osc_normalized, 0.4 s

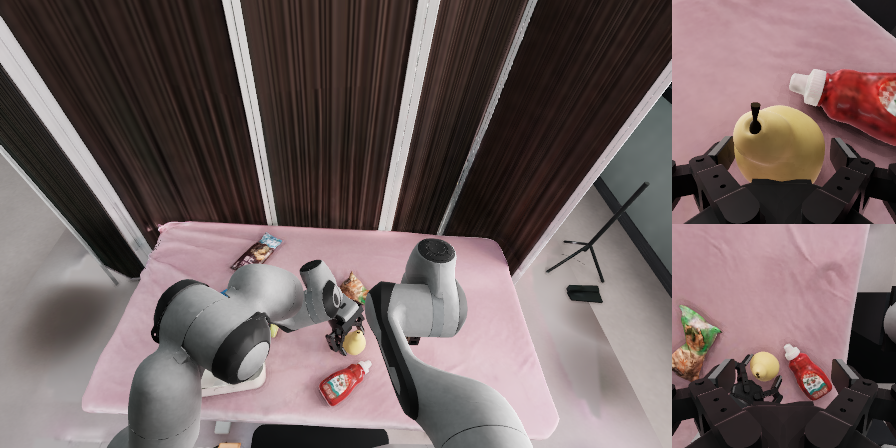R 329 -254 302, 1 1 -100, -100 0 -1, 85. L 380 -131 42, -35 -40 -85, -77 64 1, 85. Camera -64 -67 1155, 65 0 -76, 1 -100 1

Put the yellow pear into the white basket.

[0.000, 0.000, 0.000, 0.000, 0.000, 0.000, -1.00, -0.001, -0.001, 0.004, -0.007, -0.002, -0.005, 0.27]
